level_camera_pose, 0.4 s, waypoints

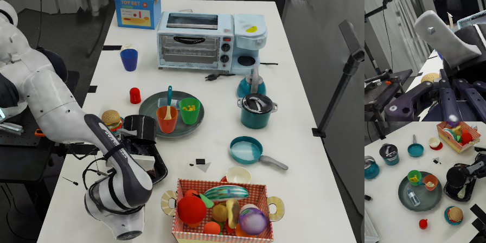R -186 857 844, -15 -9 98, 92 35 18, 8. Camera 975, 0 68 73, 100 -1 0
R453714461485491598592535518008

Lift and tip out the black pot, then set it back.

R453715460485490598592536517000
